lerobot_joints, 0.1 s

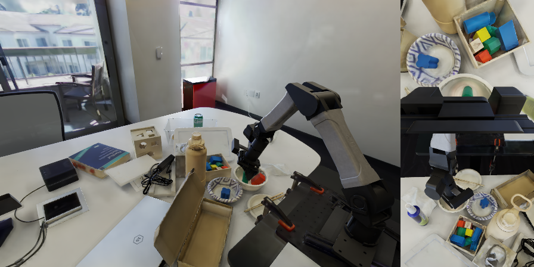R joints -20 140 84 -24 -20 -57, 407 -127 47, 26 26 -93, 63 -78 -4, 40. Camera 45 524 637, 65 -60 -47, -67 -74 3
{"j1.pos": -20.3, "j2.pos": 140.0, "j3.pos": 83.6, "j4.pos": -24.2, "j5.pos": -19.6, "j6.pos": -57.4, "grip.pos": 54}

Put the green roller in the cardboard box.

{"j1.pos": -19.7, "j2.pos": 139.8, "j3.pos": 83.7, "j4.pos": -22.8, "j5.pos": -19.4, "j6.pos": -57.2, "grip.pos": 38}
